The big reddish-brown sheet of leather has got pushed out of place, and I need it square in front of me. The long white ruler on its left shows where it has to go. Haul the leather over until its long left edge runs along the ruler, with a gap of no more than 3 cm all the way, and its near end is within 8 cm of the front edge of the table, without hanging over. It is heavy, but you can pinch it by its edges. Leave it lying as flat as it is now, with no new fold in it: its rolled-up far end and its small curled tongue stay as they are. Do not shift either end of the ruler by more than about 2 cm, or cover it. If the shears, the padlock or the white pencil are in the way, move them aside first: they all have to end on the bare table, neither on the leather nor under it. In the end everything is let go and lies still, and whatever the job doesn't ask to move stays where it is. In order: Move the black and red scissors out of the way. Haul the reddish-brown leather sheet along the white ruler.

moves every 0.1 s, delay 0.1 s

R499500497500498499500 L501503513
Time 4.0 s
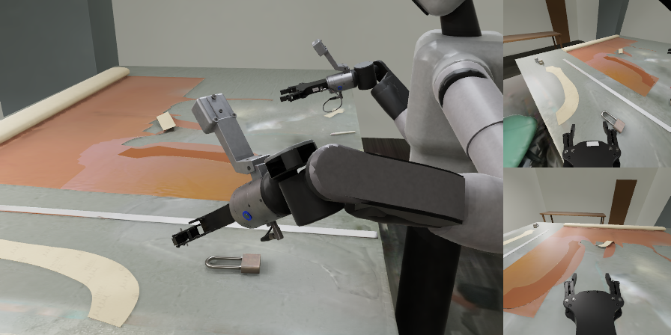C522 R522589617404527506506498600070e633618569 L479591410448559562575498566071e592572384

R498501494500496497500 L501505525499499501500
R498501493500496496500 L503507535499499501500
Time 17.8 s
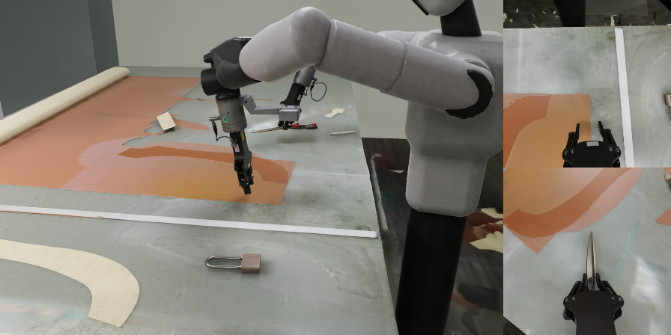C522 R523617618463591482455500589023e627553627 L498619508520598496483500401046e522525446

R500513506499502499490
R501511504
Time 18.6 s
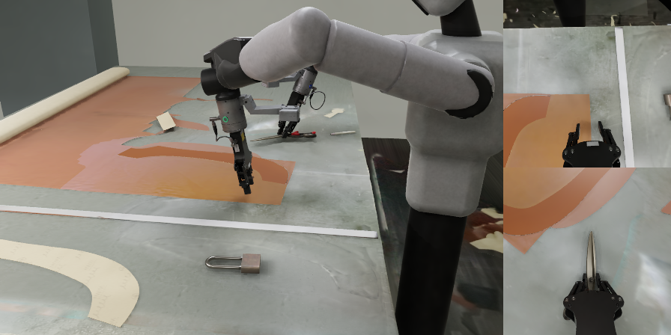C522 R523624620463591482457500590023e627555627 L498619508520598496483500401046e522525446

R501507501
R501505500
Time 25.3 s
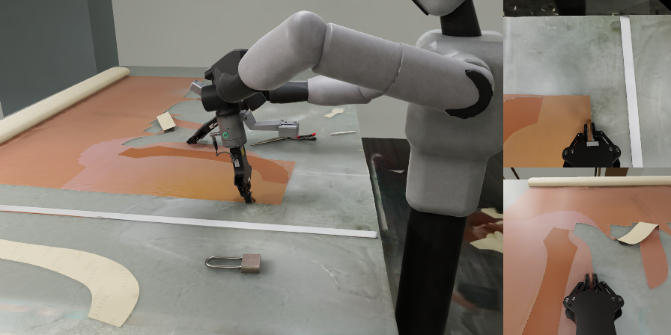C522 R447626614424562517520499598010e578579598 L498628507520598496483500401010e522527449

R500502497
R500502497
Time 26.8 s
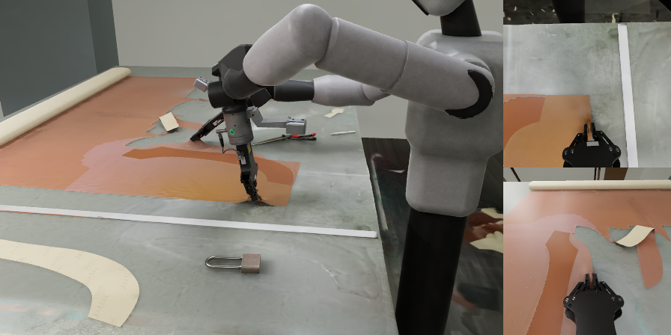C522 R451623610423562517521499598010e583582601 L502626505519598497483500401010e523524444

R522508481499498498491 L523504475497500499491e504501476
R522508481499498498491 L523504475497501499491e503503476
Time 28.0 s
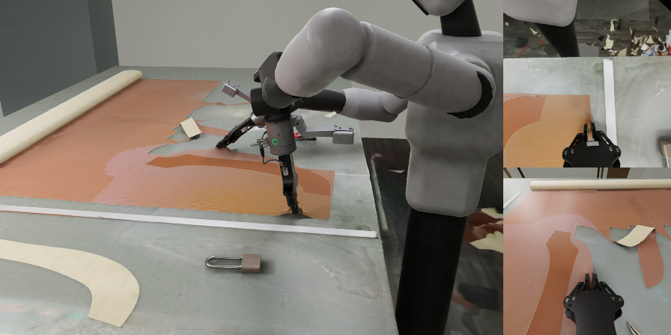C522 R473623593423562516519499598010e601595603 L526625488519598497485500401010e530524421

R513508486499498498491 L517504483497501498491
R514506486 L517504482497501498491
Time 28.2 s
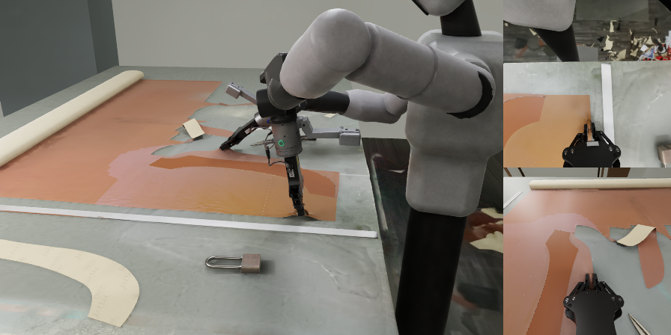C522 R475623592423562516519499598010e603596603 L528626487519598497485500401010e531524418

R515507485499498498491 L518504481497501498491
R510507489499498498491 L513504485497501498491
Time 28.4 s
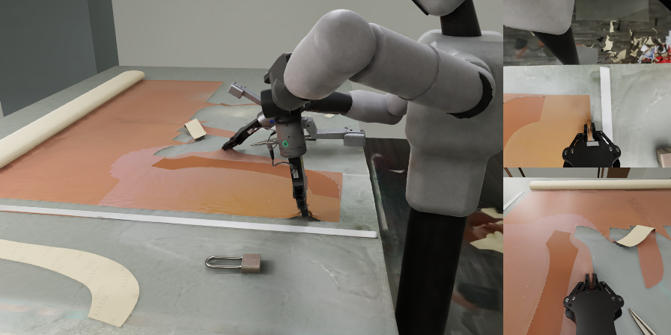C522 R478623590423562516519499598010e604596603 L530626485519598498485500401010e532524416

R509507490 L512504486497500498491
R509506489 L512504486497500498491e503507492
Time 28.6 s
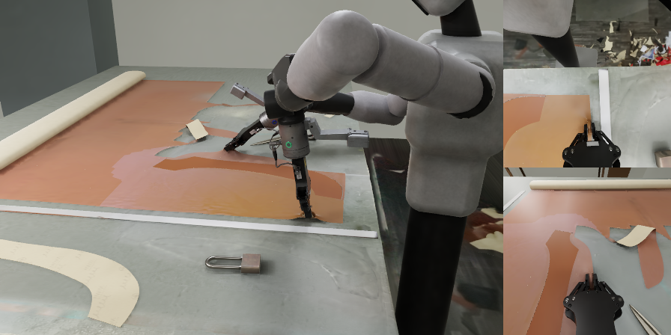C522 R479623589423562515519499598010e605597603 L532625484519598498485500401010e533524415

R510507489498498498491 L513504485496501498491e503507492
R509507490498498498491 L512504487497501498491
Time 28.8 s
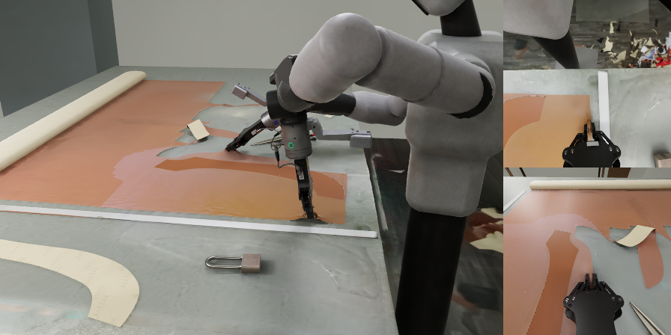C522 R480623588423562515519499598010e606597603 L533625483519598497486500401010e534525413

R508507491 L512504487497501498491
R508507490 L512504487497501498491
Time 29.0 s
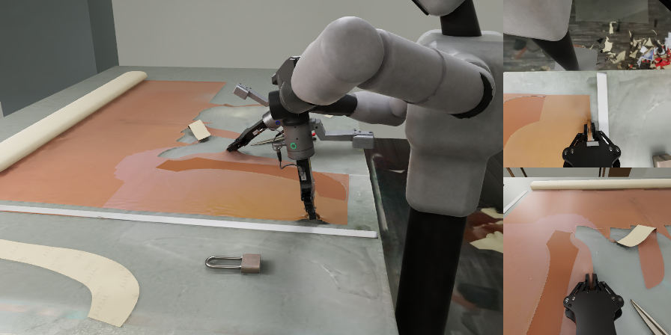C522 R481623587423562515518500598010e607597603 L534626482519598497486500401010e534525412

R508506490 L512504487497501498491
R507507492 L510504488497501498491
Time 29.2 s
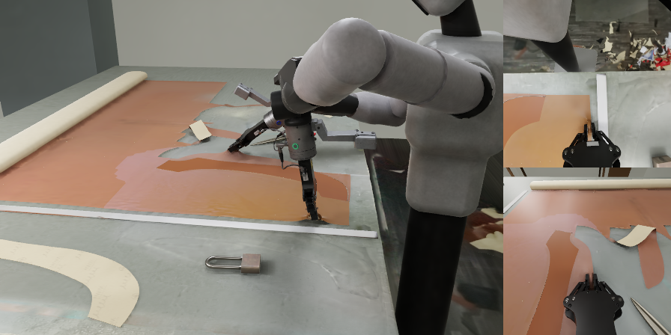C522 R482623587423562515519499598010e607598603 L535626482519598497486500401010e535526412

R505507493 L508504490497501498491
R504506494 L507503490497501498491
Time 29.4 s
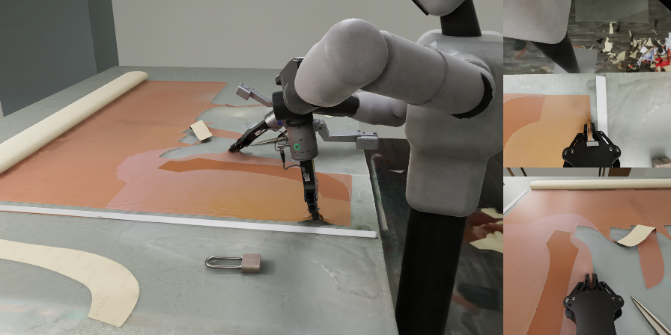C522 R482623586423562515518499598010e608598603 L535626481519598498486500401010e535526411

R503506494 L507503490497501498491
R503506494 L507504490497501498491
R503506494 L507504491497501498491
R503506494 L506504491497501498491
R503506494 L506504490497501498491
R502503498500500499491 L504503493497500498491
R500499502501501500491 L501502495498500499491
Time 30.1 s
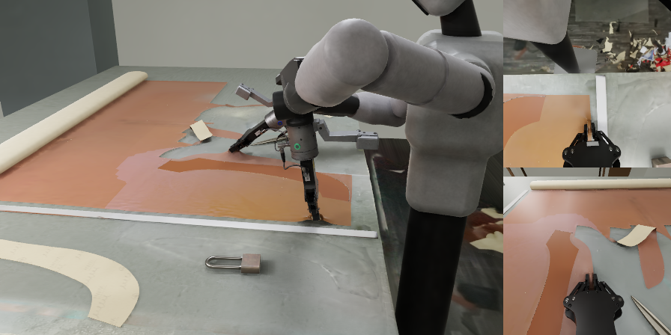C522 R483623586423562515519500598010e608598603 L535625481519598498486500401010e535526411

R500499501500500500515 L501502495498500499516
R500500501500500500515 L502502494498500499516
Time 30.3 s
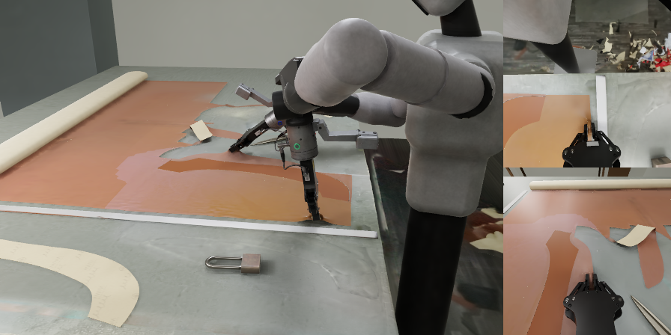C522 R483623586423562515519499598011e608598603 L535625481519598497486500401010e535526411

R500499501500500500519 L502501495499500499520
R500498502501500500510 L501500496499500500510
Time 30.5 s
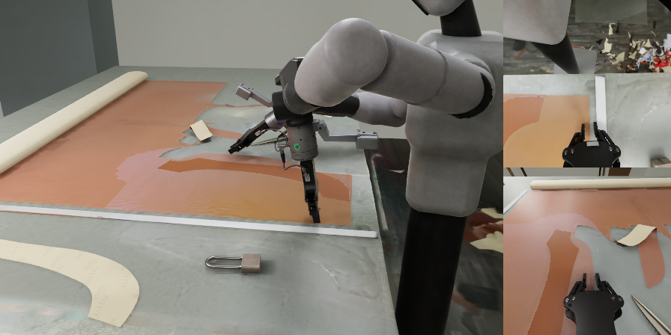C522 R483623586423562515518500598024e608598603 L536626481519598497486500401024e535526411

R502494502501500500505 L500496496499500500505
R504489502 L500492497
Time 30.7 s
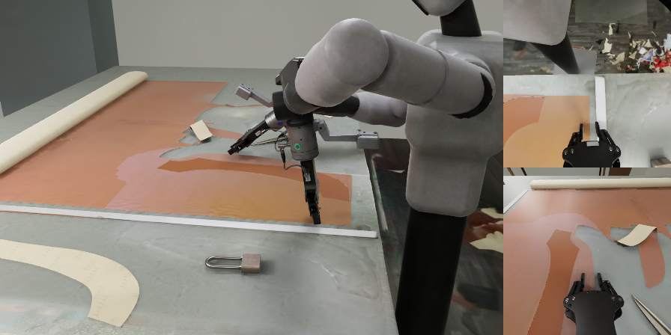C522 R483623586423562515518499598030e608598603 L536625481519598497486499401030e535526411

R507477500 L498481498
R511468500 L497470498
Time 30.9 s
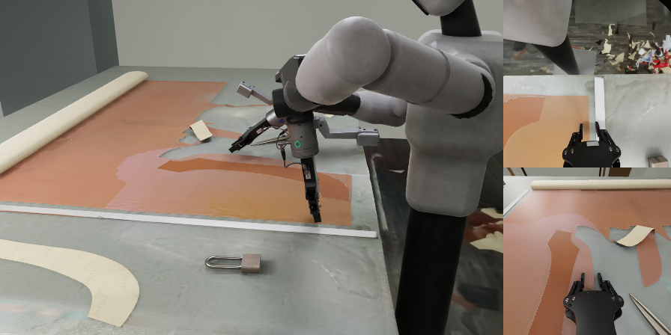C522 R484621586424563515518499598031e608598603 L536623480520598496486499401031e536525410

R512461499 L494464499
R513459499 L494462500
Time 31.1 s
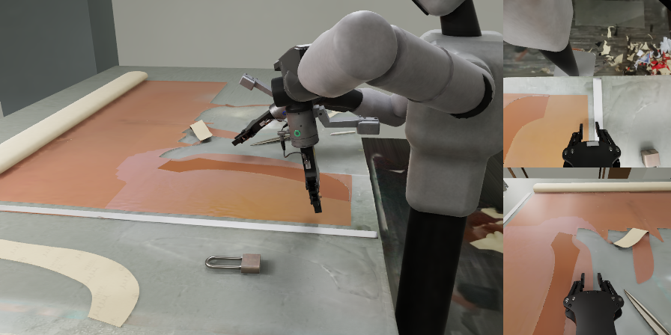C522 R487614585424563515518499598031e608597603 L536616480520598496486499401031e538523409

R507473499 L494477500
R500488500e500496504 L495493499
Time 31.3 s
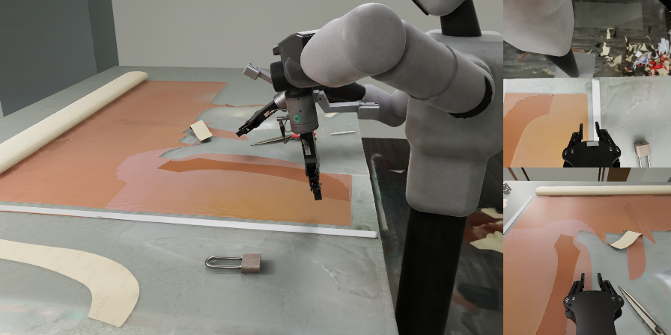C522 R489608585424563515518499598031e608597604 L535609481520598496486499401031e539521408

R499498501e501496504 L499501497
R499498503 L499501497
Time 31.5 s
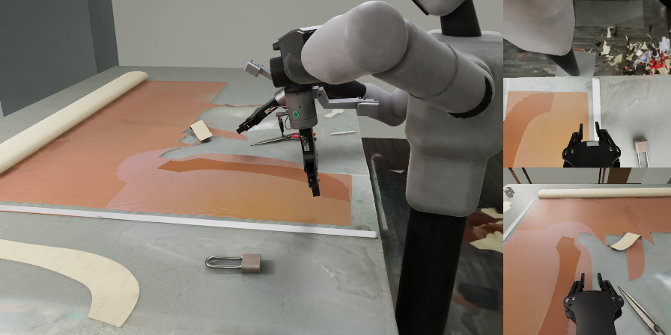C522 R490606585423562515518499598031e608597604 L534608481519598497486499401031e540520408

R499499502 L499501497
R499499502 L500501497
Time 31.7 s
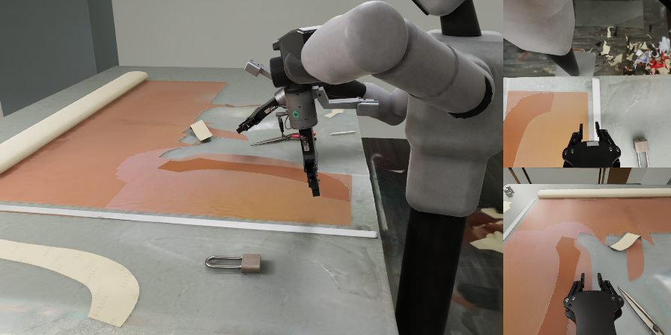C522 R490606585423562515518499598031e608596604 L534608481519598497486499401031e540520408

L500501498
hold
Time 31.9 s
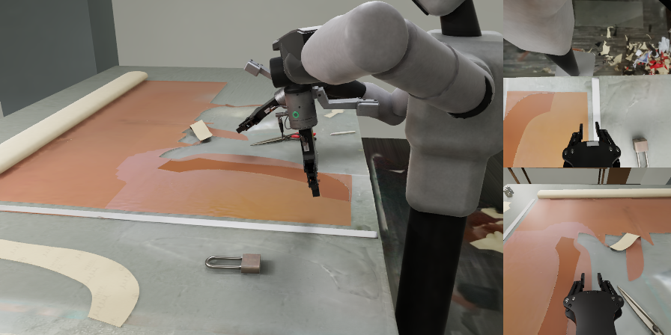C522 R489606585423562515518499598031e607596604 L534609481519598496486499401031e540520408

hold
hold
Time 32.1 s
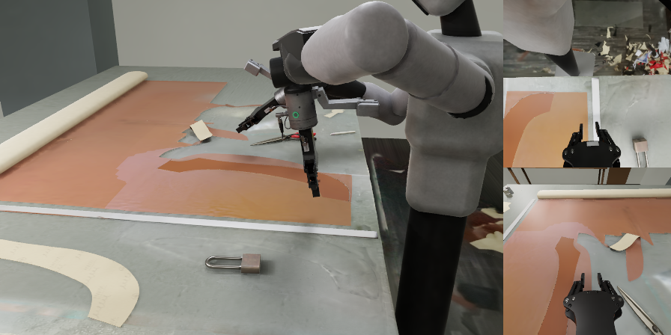C522 R489606585423562515518499598031e607596604 L534609480520598496486499401031e540520408

hold
hold
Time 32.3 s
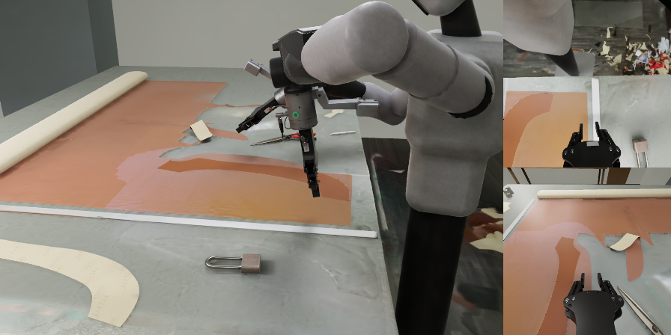C522 R489606585423562515518499598031e607596604 L534609480520598496486499401031e540520408

hold
hold
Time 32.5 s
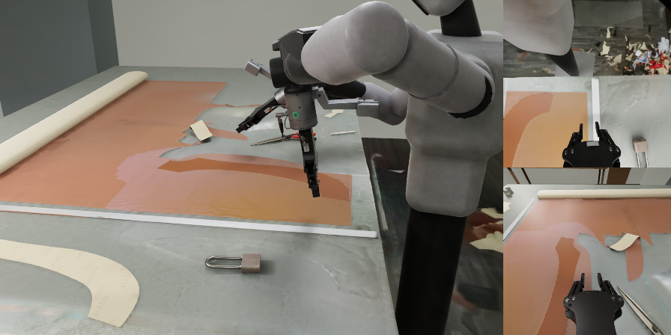C522 R489606585423562515518499598031e607596604 L534609480520598496486499401031e540520408

hold
hold
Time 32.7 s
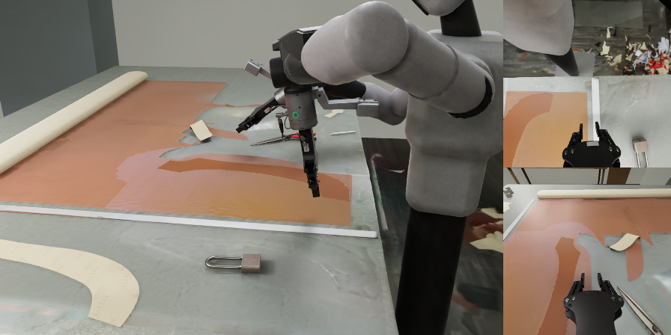C522 R489606585423562515518499598031e607596604 L534609480520598496486499401031e540520408

hold
hold
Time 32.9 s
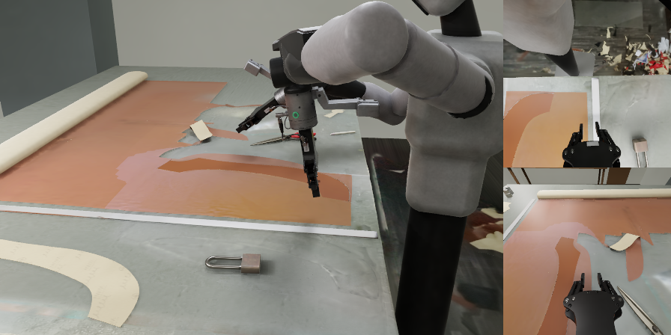C522 R489606585423562515518499598031e607596604 L534609480520598496486499401031e540520408

hold
hold
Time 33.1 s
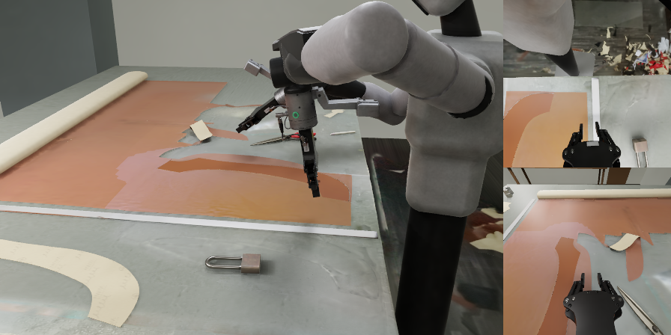C522 R489606585423562515518499598031e607596604 L534609480520598496486499401031e540520408

done
